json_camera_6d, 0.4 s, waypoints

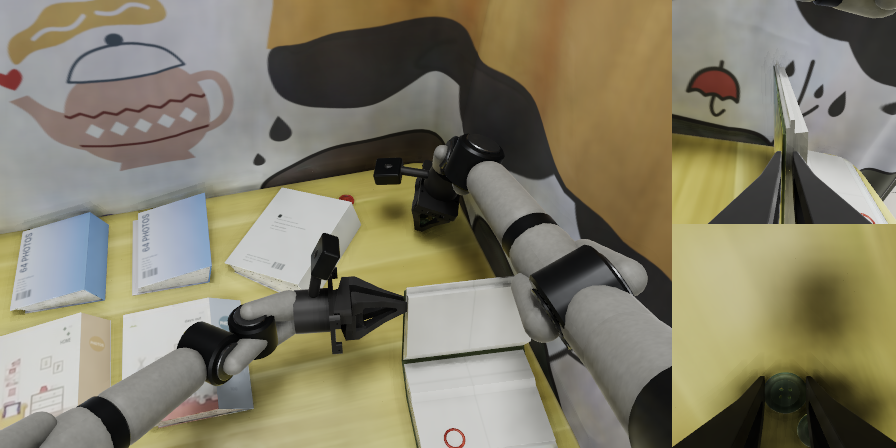R 147 -7 1000, -22 57 79, 19 -77 61, 25. L 81 105 759, 100 -7 0, 4 56 -83, 7. Camera 791, 0 -62 -78
{"right": {"position": [0.147, -0.007, 1.000], "rotation": [-0.956, -0.288, -0.060, 0.193, -0.768, 0.611], "gripper": 0.025}, "left": {"position": [0.081, 0.105, 0.759], "rotation": [-0.057, -0.827, -0.560, 0.040, 0.558, -0.829], "gripper": 0.007}}

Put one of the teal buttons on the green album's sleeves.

{"right": {"position": [0.117, -0.034, 0.868], "rotation": [-0.990, -0.136, 0.037, 0.130, -0.778, 0.615], "gripper": 0.021}, "left": {"position": [0.081, 0.105, 0.759], "rotation": [-0.057, -0.827, -0.560, 0.040, 0.558, -0.829], "gripper": 0.002}}
